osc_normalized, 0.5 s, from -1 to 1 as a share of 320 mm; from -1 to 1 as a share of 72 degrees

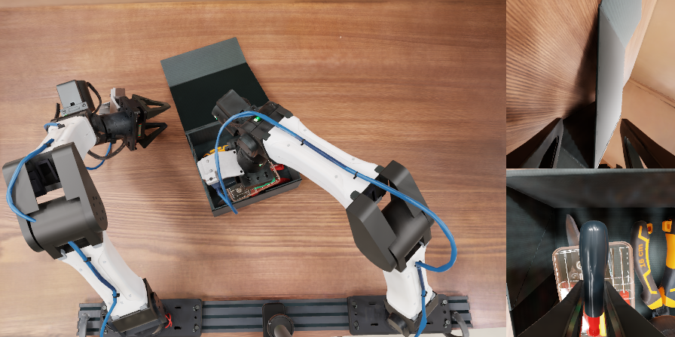R 280 67 61, -10 23 -97, 95 32 -2, 18. L 422 239 61, 42 -76 -49, 52 -24 82, 51. Camera 30 57 935, 29 -2 -96, -2 -100 1

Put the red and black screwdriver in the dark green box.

[-0.003, 0.000, 0.000, -0.003, 0.006, 0.007, 0.31, 0.000, 0.000, 0.000, 0.000, 0.000, 0.000, -0.05]
